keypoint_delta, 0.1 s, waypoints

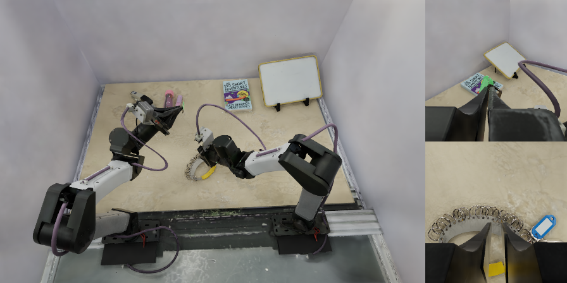R -50 817 431, -70 48 53, 59 -2 80, 13. L -121 576 475, 70 -31 64, 68 2 -73, 2. Camera 879, -1 86 52, 100 1 0

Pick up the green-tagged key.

R498503499508509503503510495 L498511498496497503503498497
